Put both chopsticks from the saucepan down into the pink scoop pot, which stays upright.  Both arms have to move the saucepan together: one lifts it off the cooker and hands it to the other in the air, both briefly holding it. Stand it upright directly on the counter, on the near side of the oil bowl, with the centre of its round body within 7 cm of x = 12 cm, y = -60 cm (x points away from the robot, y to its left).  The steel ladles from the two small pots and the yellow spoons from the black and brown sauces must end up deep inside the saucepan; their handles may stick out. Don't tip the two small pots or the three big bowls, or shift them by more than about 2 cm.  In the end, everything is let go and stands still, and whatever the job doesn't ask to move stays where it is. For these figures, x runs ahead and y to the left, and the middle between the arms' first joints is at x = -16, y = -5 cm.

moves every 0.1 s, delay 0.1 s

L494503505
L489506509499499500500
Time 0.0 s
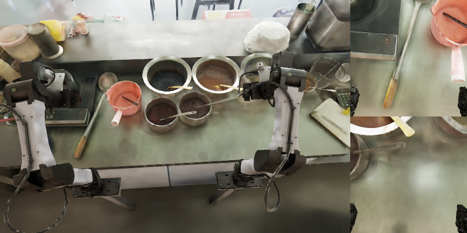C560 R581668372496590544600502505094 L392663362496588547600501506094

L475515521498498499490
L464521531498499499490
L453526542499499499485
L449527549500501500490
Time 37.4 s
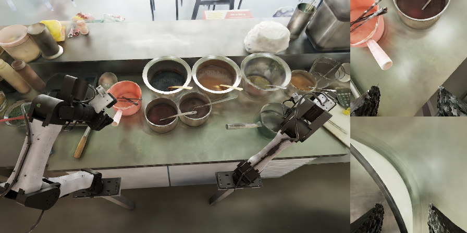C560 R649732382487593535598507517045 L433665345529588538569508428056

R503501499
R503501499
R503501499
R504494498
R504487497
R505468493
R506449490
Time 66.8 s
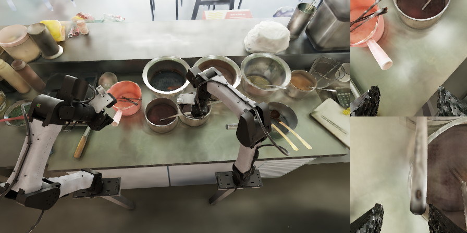C560 R523708371488599496509505599045 L433665345529588538569508428056

R492529512505502503500
R493519511504502503500
R495512508503502503500
R496508506503502502483
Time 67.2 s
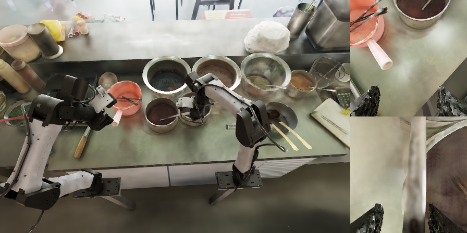C560 R521713373487599498508503600045 L433665345529588538569508428056

R497507504502503502483
R498507502501502501490
R499507502
R499505501
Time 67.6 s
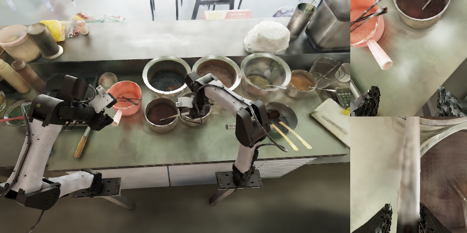C560 R521714373486599499509502600029 L433665345529588538569508428056

R499503501
R499501501500502501472
R499500501500501501472
R500500500500501500488
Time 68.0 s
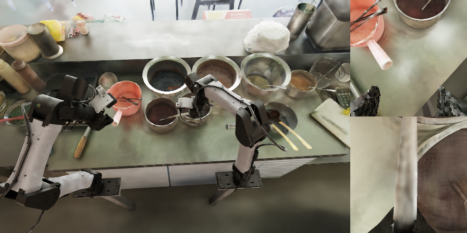C560 R521715374486599499510502599013 L433665345529588538569508428056

R500500500500500500488
R500500499500500500488
R503493499500500502490
R506485498500500503490
R518470497501500508490
R528455495502499513490
R542445491503499519490
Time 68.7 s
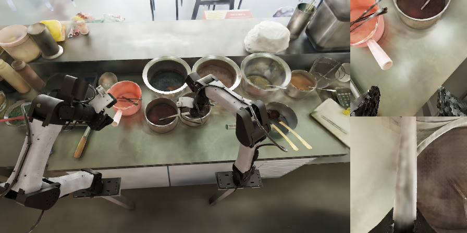C560 R524712375482598500513502599013 L433665345529588538569508428056

R546444485504497523490
R535457481502494521490
R522470480500492517490
R505483482498491512490
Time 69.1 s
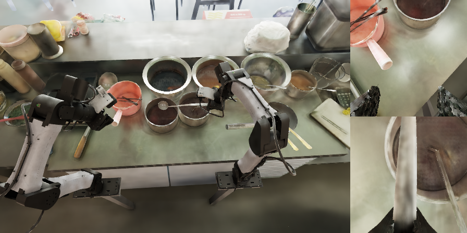C560 R540699376466594507518499598013 L433665345529588538569508428056

R497488484498491509490
R494489486499493507490
R496489488500495505490
R497490490500497505490
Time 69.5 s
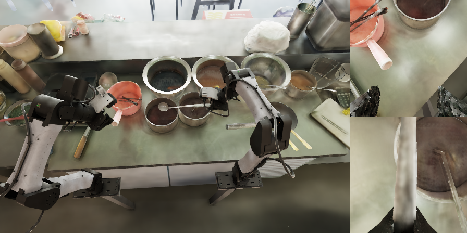C560 R539698374462593504512501599013 L433665345529588538569508428056

R498490490499497505490
R498490491500498504490
R499492494
R499495497
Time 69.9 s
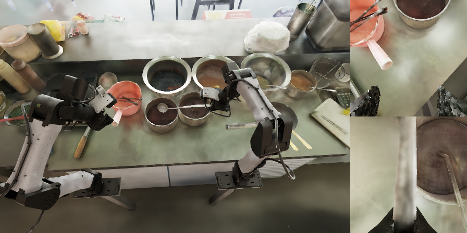C560 R539696372459591502510502600013 L433665345529588538569508428056

R499498499
hold
hold
hold
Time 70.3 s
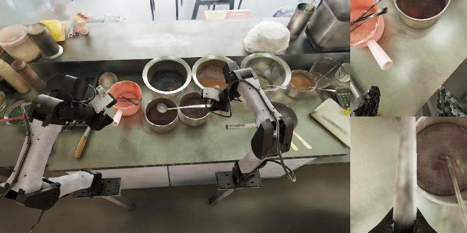C560 R539696371458591502509502600013 L433665345529588538569508428056

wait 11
R507500497500503499490
R513499493500506498490
R528497483500514497490
R540494474501521496490
R555492464501529494490
R563492457500534492490
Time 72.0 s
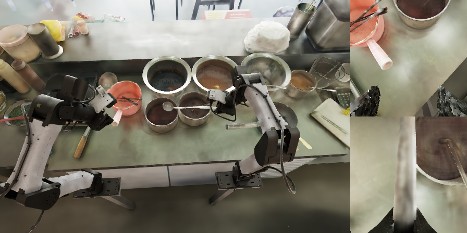C560 R549694366461591512527499596013 L433665345529588538569508428056

R568494452498536492490
R570497449496537492490
R569498447495537492490
R568499445494535493490
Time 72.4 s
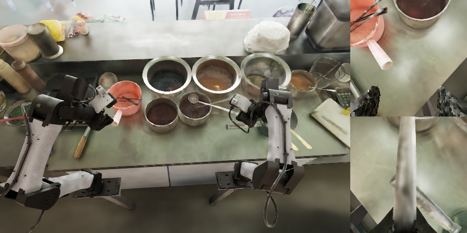C560 R573689353476592530565493575013 L433665345529588538569508428056

R565499444494533493490
R563499445494530493490
R561497446495528494490
R561494448496527493490
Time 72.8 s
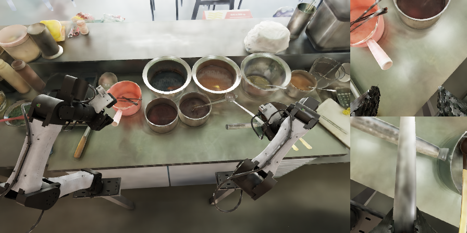C560 R597688337496594534592490539013 L433665345529588538569508428056

R561493453496525493490
R560494458494524494490
R544506477487516498490
R531515493480510501490
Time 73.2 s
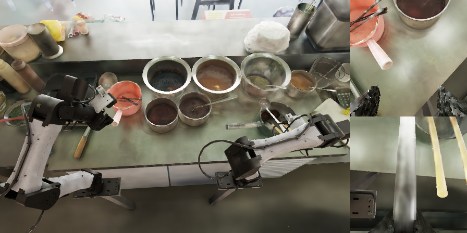C560 R615688324508595529599489509013 L433665345529588538569508428056

R519521506476506503490
R514521508475507503490
R513521507474508503490
R513520507475509502490
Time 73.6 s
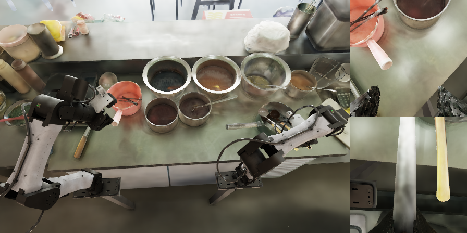C560 R616695330500600510599499512013 L433665345529588538569508428056

R512518500475508501490
R509518495477507501490
R507512490482505500490
R505507488485503499490
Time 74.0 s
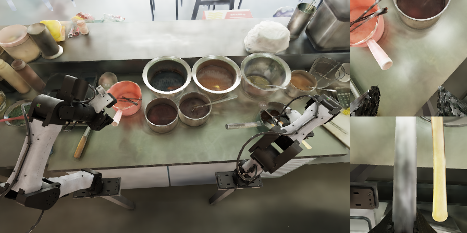C560 R618699334498600497600502506013 L433665345529588538569508428056

R504505487487501499490
R504504486488500499490
R504504486488500500490
R504504486488500500490
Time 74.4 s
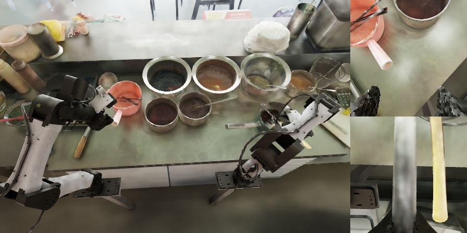C560 R618699334498600496600502505013 L433665345529588538569508428056

R504504486489500499490
R502503485490500499490
R501502485490500499490
R501502485490500499490
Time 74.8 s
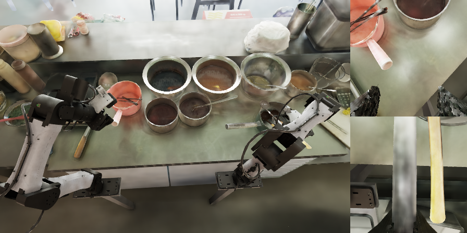C560 R619699334498600494600502505013 L433665345529588538569508428056

R501502486491500499490
R500502487492501500490
R499501489494500500490
R498501493497500501490
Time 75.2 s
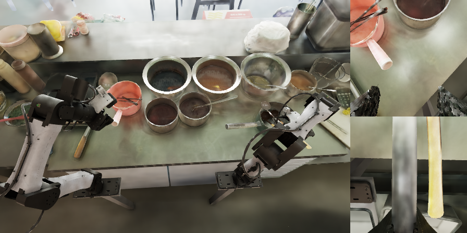C560 R620700331500599487600501505013 L433665345529588538569508428056

R497501497
R497501499
R496501501
R497501501
